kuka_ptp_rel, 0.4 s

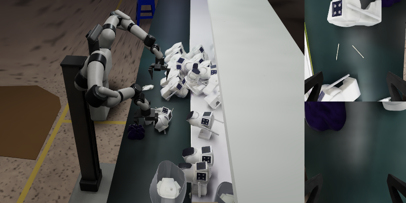R joints -56 71 -80 -142 -1 55 -48, 289 -142 157, 3 8 -100, 100 6 3, 89. L joints -65 89 -66 -135 16 26 -61, 329 203 266, 2 -26 -96, -100 4 -3, 89. Camera 477 -1533 1278, -9 82 -56, 99 11 0

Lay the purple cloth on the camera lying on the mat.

R: PTP_REL {A1 -1.55, A2 -3.91, A3 -6.29, A4 0.82, A5 4.57, A6 -2.39, A7 8.13}
L: PTP_REL {A1 7.03, A2 1.84, A3 4.81, A4 18.28, A5 14.16, A6 -26.36, A7 -4.61}
